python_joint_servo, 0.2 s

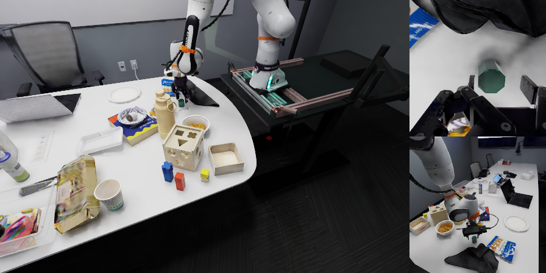R joints -10 36 -4 -135 28 171 -76, 452 -151 46, 1 2 -100, -56 83 1, 66. Camera 710 888 732, -27 -68 -68, -93 36 0
arm.servo_j([-0.179, 0.636, -0.069, -2.352, 0.493, 2.990, -1.333])
arm.gripper.move(0.066)

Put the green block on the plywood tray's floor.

arm.servo_j([-0.160, 0.685, -0.090, -2.308, 0.481, 2.987, -1.317])
